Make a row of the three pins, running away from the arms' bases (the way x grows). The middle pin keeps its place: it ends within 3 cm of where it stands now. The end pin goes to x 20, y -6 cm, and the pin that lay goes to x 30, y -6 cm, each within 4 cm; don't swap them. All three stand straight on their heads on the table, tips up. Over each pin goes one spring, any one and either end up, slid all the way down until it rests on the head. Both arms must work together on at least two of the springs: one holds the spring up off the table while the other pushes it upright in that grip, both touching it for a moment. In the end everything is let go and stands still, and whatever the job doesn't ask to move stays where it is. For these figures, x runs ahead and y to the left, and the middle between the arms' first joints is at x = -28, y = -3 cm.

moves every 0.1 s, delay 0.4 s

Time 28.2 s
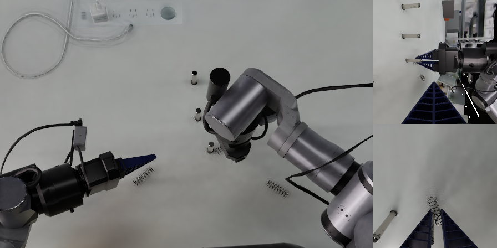C573 R522777319502600503545502411018e571695275 L485750307588521543520402506000e417711219

R497484508515466501500 L508501509
R498483509517467500500e523499491 L516503518
R497483508518467498500e521499491 L525503529
R496483508518468497500 L529504535
R497483508519469495500 L532504539
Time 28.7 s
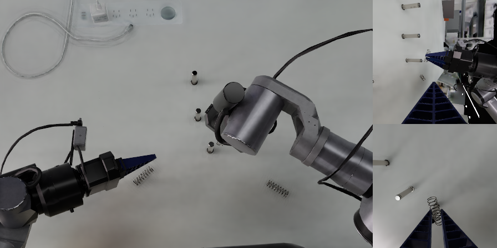C573 R520767323490597522583521449018e583692274 L486751308587521544520402506000e418712220

R498483507520470493500 L533505539
R497484507520472492500 L530504533
R497485507520473492500 L527503527
R497487505517478493500e514497492 L520502518
R499490503514483495500e511499492 L515500512
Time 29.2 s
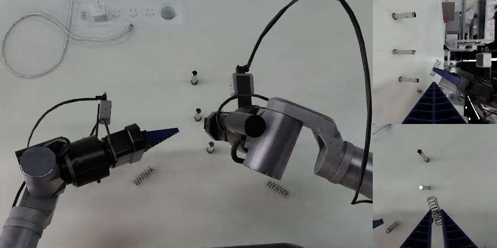C573 R519758328475587543597522513018e594690271 L498753324587521544520402506000e427713235

R499494501507491498500 L507500506
L503499502
hold
hold
hold
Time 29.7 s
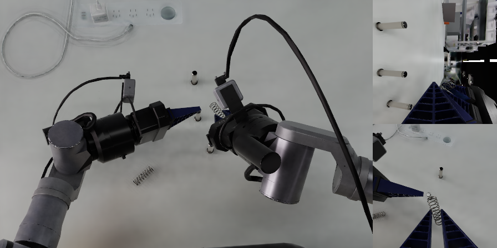C573 R517752331464574556585502553018e601687268 L509754335588521544520402506000e438710248

L510500503
L519500507
L524497507
L521496506
L514492500
L507489495
L503489492
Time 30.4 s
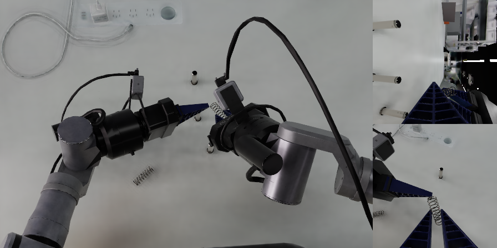C573 R517752330463574556584501554018e601686268 L514754337587521544520402506000e441710251

L505489491
L507491489
L506494491
L505497491e491500496
L505498492e492499498
